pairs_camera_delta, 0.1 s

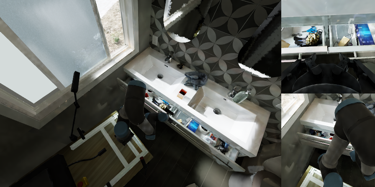R 266 242 1263, 31 18 94, 73 58 -35, 85. Camera 1109, -1 -53 -85

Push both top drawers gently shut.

position x=+14 y=-13 z=+5 rotation rx=+2.5 ry=+2.2 rz=-1.3 grip=+1
